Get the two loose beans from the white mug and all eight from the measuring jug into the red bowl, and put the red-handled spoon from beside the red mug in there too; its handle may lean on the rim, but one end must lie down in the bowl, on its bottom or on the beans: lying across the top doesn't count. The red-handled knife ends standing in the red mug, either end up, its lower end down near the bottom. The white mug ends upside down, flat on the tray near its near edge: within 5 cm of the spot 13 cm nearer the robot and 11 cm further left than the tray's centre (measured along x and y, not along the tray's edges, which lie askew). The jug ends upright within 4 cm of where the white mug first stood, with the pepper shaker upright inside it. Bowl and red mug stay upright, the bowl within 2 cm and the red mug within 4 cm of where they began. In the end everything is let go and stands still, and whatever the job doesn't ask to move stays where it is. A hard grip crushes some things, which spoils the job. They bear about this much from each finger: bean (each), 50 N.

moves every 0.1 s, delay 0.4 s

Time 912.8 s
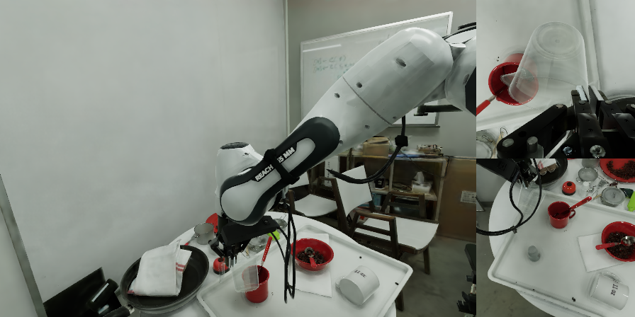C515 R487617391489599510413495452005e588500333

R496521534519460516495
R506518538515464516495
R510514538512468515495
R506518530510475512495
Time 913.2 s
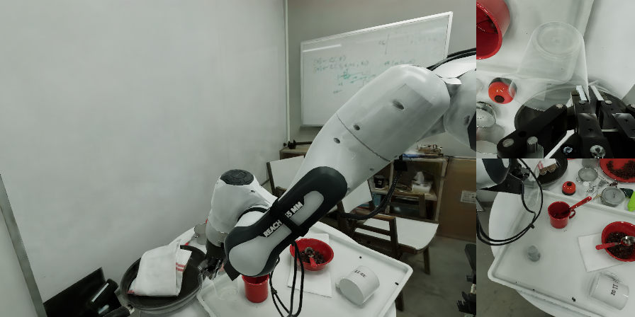C515 R475624391470591527437502423005e585509331

R501524520508481510495
R495527508506488507495
R489528500505492505495
R485524499505494504495
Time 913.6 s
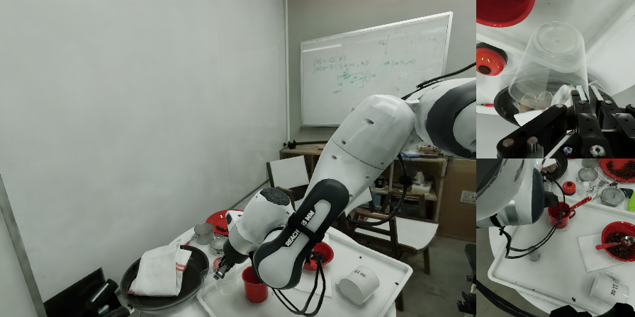C515 R478632401448582525464506407005e589515347

R484520500505495503495
R485517504505496503495
R487516505505496503495
R488511505505496503495
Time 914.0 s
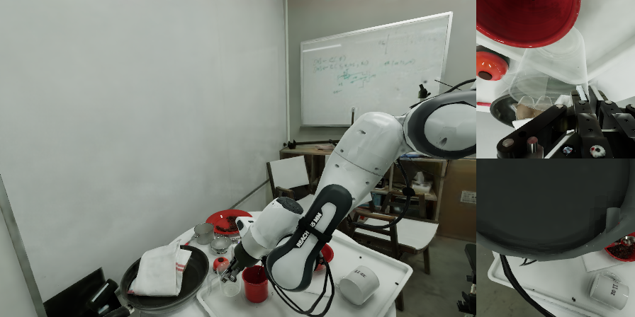C515 R481640404442579521473506404005e594522358

R488507505505496503495
R489504505505497503495
R491504504504497502495
R491504503504496502495
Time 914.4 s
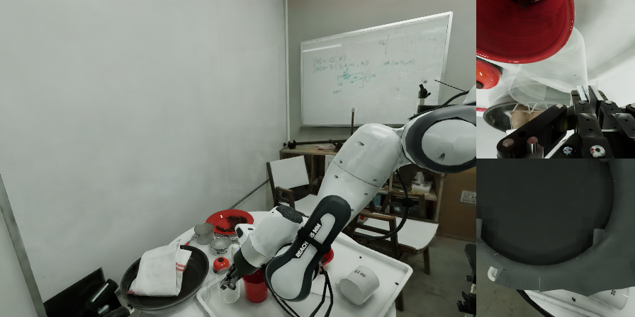C515 R480644403442579521474506404005e593527357

R492504503504496502495
R493504503503497502495
R495503503502499501495
R497502502
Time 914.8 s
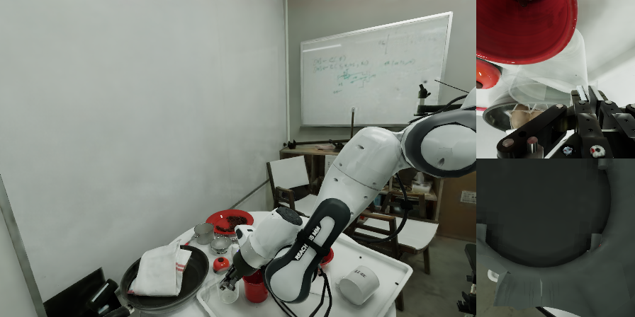C515 R479645404441578521474507404005e593529357

R499502502
R499502501
hold
hold
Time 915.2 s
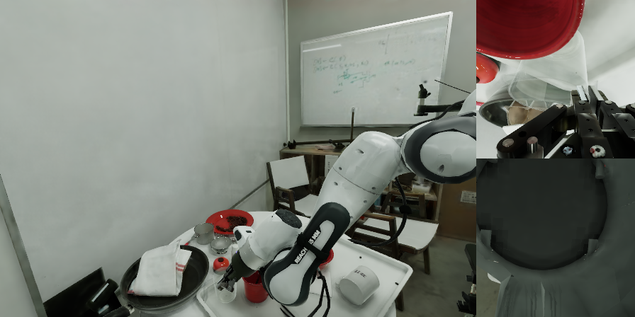C515 R477645404439577522476509403005e593531357

R501502500
R501502500
R501502499
R501502499500500499525
